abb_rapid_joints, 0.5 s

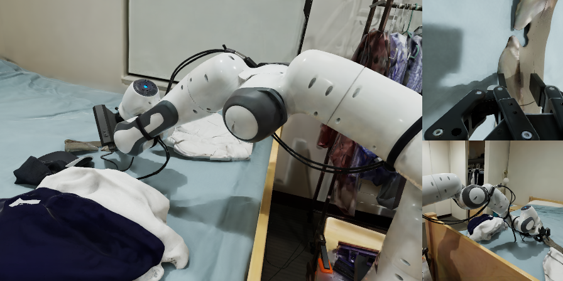R joints -6 73 -15 -57 5 167 112, 878 -249 41, 57 -29 -77, 66 -40 64, 34. Camera 195 526 522, 35 -85 -40, -90 -42 11
MoveAbsJ [-5.8,73.4,-15.5,-56.7,5.4,167.2,111.7], vmax, fine, tool0;
g_MoveTo 33.7;

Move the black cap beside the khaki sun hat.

MoveAbsJ [-3.0,47.3,-6.8,-79.0,4.4,150.7,95.3], vmax, fine, tool0;
g_MoveTo 49.6;
